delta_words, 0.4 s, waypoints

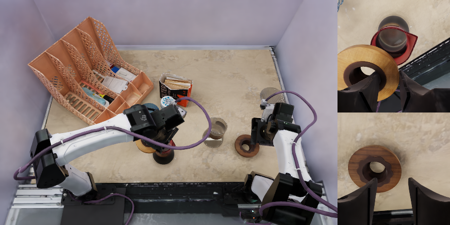R 365 896 363, 4 92 40, 100 0 -10, 51. L -36 794 311, 18 94 29, 80 3 -60, 32. Camera 966, 0 88 48, 100 0 0

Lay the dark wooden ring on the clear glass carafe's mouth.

R right 1 down 34 away 1 tipaway 1 close 1 L right 56 down 9 away 5 tipaway 2 ccw 1 tipright 4 close 32
